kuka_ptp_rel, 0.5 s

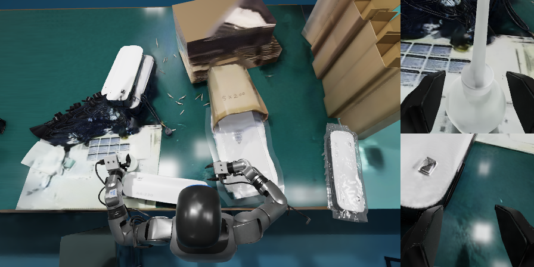R joints -41 -52 46 1 32 -6 56, 232 -28 79, -8 88 -47, 98 15 11, 49. L joints -1 54 38 -10 -50 49 -4, 301 366 127, 89 12 -44, 15 -99 2, 58. Camera 7 -2 1007, 42 1 -91, -1 -100 -1

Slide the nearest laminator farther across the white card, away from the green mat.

R: PTP_REL {A1 25.00, A2 -7.31, A3 -6.32, A4 -6.86, A5 0.67, A6 -11.11, A7 -7.31}
R: GRIP(49.5)
L: PTP_REL {A1 -1.00, A2 1.27, A3 1.08, A4 -0.93, A5 -1.33, A6 3.11, A7 1.09}
L: GRIP(0.0)
